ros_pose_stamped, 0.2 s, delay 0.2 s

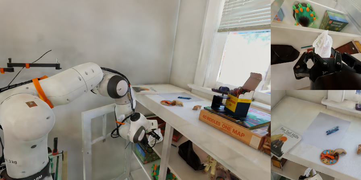R 711 322 68, 65 28 -70, -28 95 12, 70. Camera 141 -491 691, 40 88 -26, 91 -40 7
pose: {position: {x: 0.7106, y: 0.3219, z: 0.0685}, orientation: {x: -0.111, y: 0.916, z: 0.108, w: 0.370}}
gripper: {position: 0.0700}

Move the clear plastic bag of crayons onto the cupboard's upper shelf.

pose: {position: {x: 0.7229, y: 0.3237, z: 0.0568}, orientation: {x: -0.105, y: 0.909, z: 0.115, w: 0.388}}
gripper: {position: 0.0301}
